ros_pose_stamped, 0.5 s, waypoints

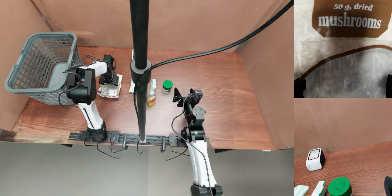R 244 -213 209, 99 17 0, 16 -94 -29, 99. L 368 257 53, 19 14 -97, -1 -99 -14, 72. Camera -159 -11 880, 45 0 -89, 4 -100 2
right_pose: {position: {x: 0.2437, y: -0.2132, z: 0.2090}, orientation: {x: -0.706, y: 0.045, z: -0.687, w: 0.164}}
right_gripper: {position: 0.0991}
left_pose: {position: {x: 0.3682, y: 0.2566, z: 0.0526}, orientation: {x: -0.993, y: 0.011, z: -0.096, w: 0.071}}
left_gripper: {position: 0.0723}

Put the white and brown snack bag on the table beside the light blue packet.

right_pose: {position: {x: 0.2436, y: -0.2131, z: 0.2092}, orientation: {x: -0.706, y: 0.045, z: -0.688, w: 0.164}}
right_gripper: {position: 0.0994}
left_pose: {position: {x: 0.3807, y: 0.2474, z: 0.0498}, orientation: {x: -0.990, y: 0.007, z: -0.131, w: 0.059}}
left_gripper: {position: 0.0692}
